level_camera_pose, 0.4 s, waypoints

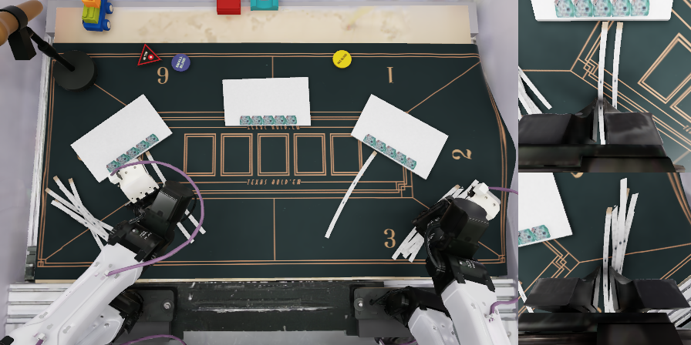R 419 796 -7, 45 77 45, 70 0 -71, 19. L -224 793 23, -32 83 45, 82 0 58, 9. Camera 813, 1 99 12, 100 -1 0
R605699248545577545570500429019 L444698256468583545582500558009

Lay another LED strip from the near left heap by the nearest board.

R605698248545577545570500429019 L444698256467583545581500559020
